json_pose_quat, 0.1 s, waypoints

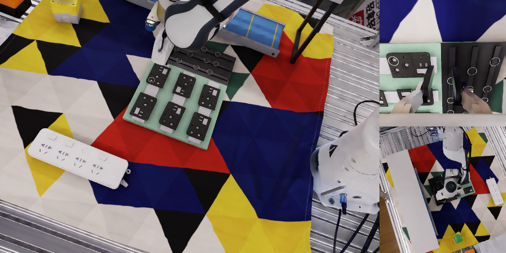R 515 -160 39, 0 -1 -100, -1 -100 1, 26. Camera 399 423 743, -1 -49 -87, -94 -30 18
{"arm": {"position": [0.515, -0.160, 0.039], "rotation": [0.006, 1.000, -0.007, 0.000], "gripper": 0.026}}

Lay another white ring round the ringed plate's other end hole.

{"arm": {"position": [0.502, -0.165, 0.049], "rotation": [0.003, 1.000, 0.005, -0.001], "gripper": 0.027}}
